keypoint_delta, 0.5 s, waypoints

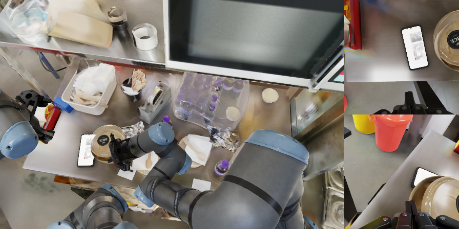R -243 925 265, -70 71 -8, -35 -23 91, 4. L -432 766 290, 0 100 3, 98 0 -17, 0. Camera 1040, 0 89 45, 100 0 0

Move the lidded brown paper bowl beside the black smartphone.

R492524502501498498502500489 L500500500496500501504500499
